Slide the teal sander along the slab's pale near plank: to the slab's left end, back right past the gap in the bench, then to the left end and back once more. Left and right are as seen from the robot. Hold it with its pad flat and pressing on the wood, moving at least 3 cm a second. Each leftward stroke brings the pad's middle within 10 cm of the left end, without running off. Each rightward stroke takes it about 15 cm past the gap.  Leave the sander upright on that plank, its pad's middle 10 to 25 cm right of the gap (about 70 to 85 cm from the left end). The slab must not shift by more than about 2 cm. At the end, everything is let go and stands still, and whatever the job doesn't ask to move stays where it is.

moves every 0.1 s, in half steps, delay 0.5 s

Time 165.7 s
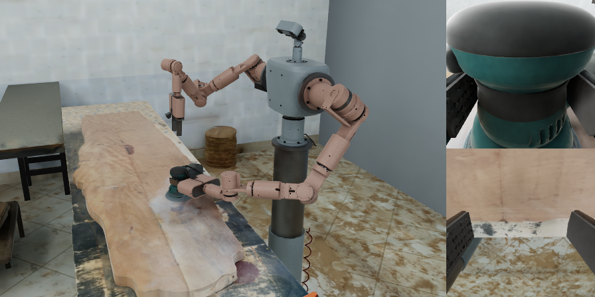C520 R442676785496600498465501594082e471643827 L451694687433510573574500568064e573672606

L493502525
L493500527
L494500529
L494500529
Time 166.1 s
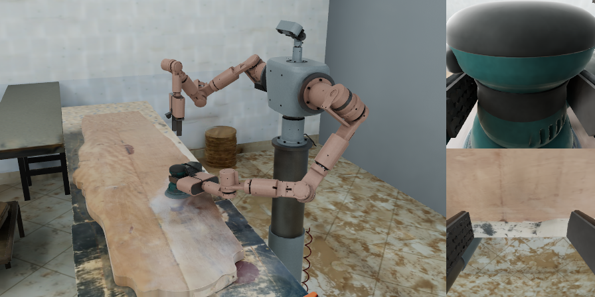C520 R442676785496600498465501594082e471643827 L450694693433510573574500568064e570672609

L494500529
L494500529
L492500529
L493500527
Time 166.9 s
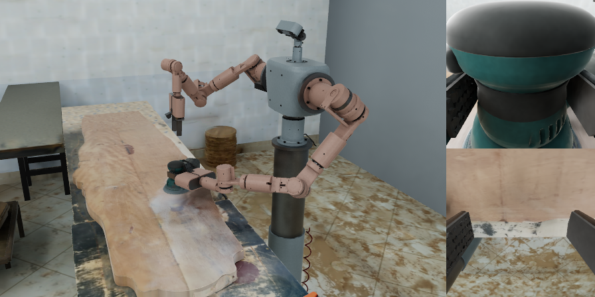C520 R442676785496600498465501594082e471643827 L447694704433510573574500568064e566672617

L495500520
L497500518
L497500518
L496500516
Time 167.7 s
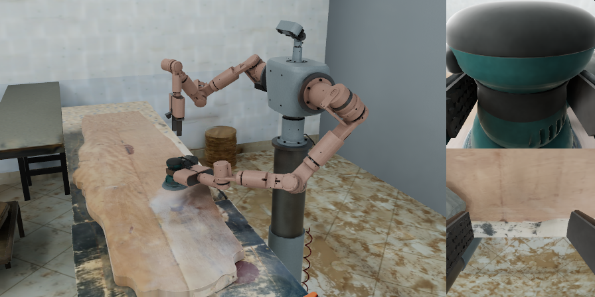C520 R442676785496600498465501594082e471643827 L444694713433510573574500568064e563671625

L498500509
L498500507
L498500507e491492498
L500500506e490492495
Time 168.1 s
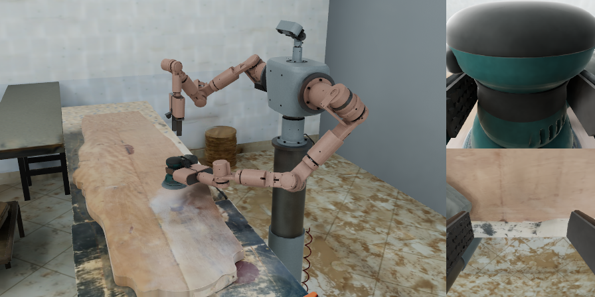C520 R442676785496600498465501594082e471643827 L444694716433510573574500568064e562671627

L499500504
L497500503
L499500504
L499500504
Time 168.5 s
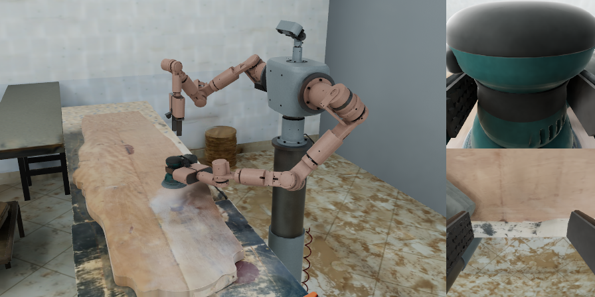C520 R442676785496600498465501594082e471643827 L443694718433510573574500568064e561670628

L499500504
L500500506
L500500506
L499500504
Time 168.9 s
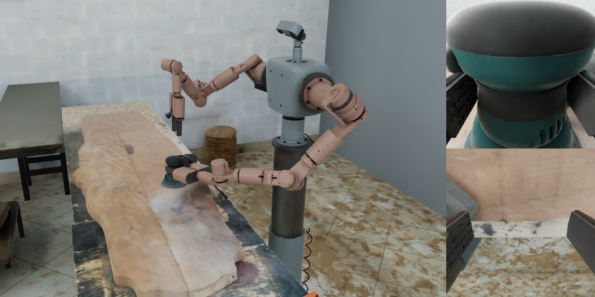C520 R442676785496600498465501594082e471643827 L443694718433510573574500568064e560669628

L499500504
L499500504
L498500507
L499500504
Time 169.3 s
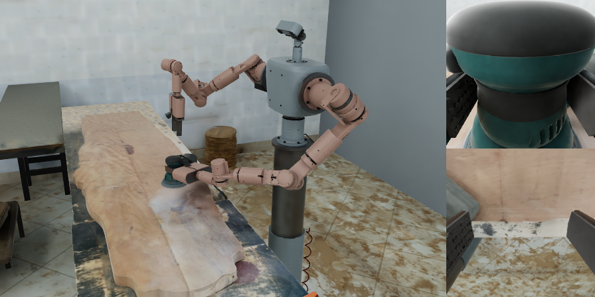C520 R442676785496600498465501594082e471643827 L443694719433510573574500568064e560669628

Le494494493
Le494494493
hold
hold
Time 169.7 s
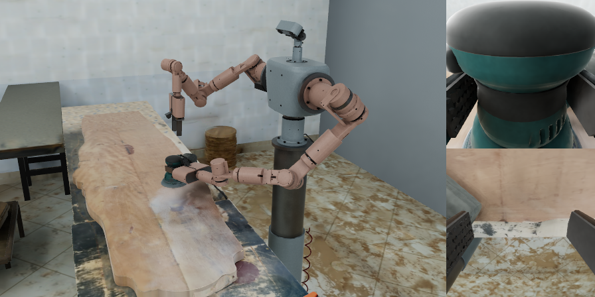C520 R442676785496600498465501594082e471643827 L442694720433510573574500568064e559669629

hold
L500500500498500501518
L500500500500500500518
L500500500501500502510
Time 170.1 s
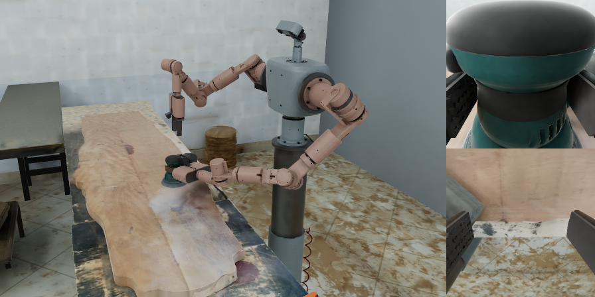C520 R442676785496600498465501594082e471643827 L442694721433510573574500568064e559669629

L499506498
hold
hold
hold
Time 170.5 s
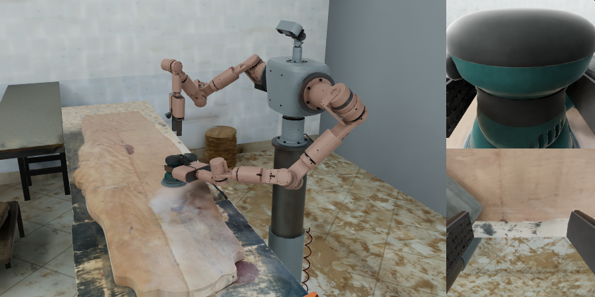C520 R442676785496600498465501594082e471643827 L442692721433509574574501567082e559668629

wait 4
L505500490e502502487
L518500470498500501500e517510460
L541502447499498502500e538518431
L562508434e556520411
L577514436e561516408
L578514453499502496500e556510421
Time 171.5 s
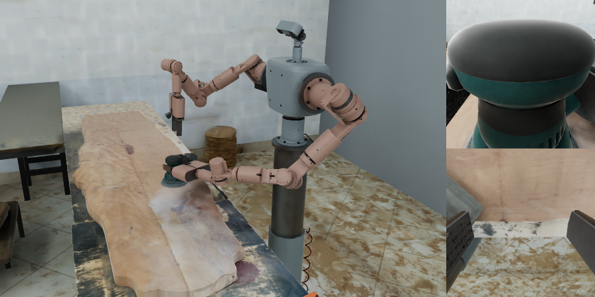C520 R442676785496600498465501594082e471643827 L443692721433508574574500567082e560669626

L556510469e539504449
L523506487e517502480
L505504496
hold
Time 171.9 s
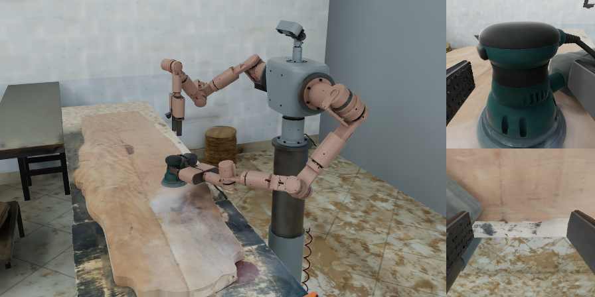C520 R442676785496600498465501594082e471643827 L452692711432508573573501568082e566671616

hold
hold
hold
hold
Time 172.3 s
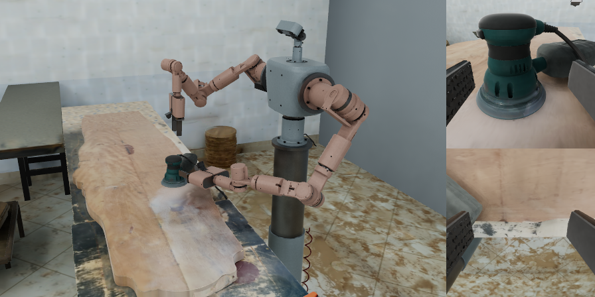C520 R442676785496600498465501594082e471643827 L461694706433509574574500567082e573673606

hold
hold
hold
hold
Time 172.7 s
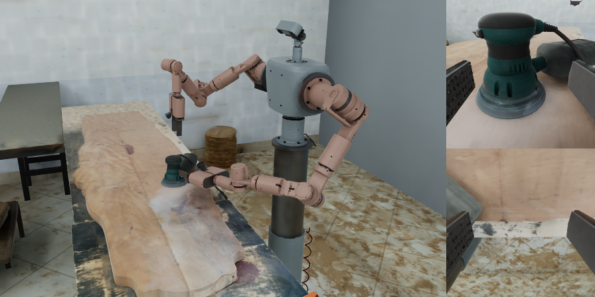C520 R442676785496600498465501594082e471643827 L461694706433509574574500567082e573673606

hold
hold
hold
hold
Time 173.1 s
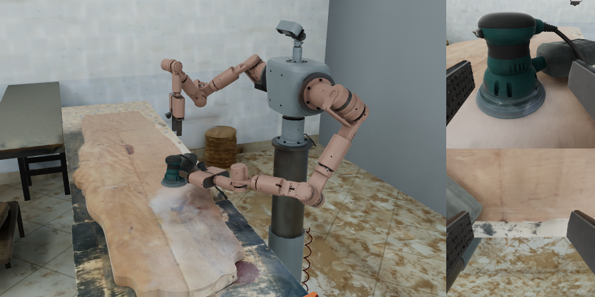C520 R442676785496600498465501594082e471643827 L461694706433509574574500567082e573673606

done
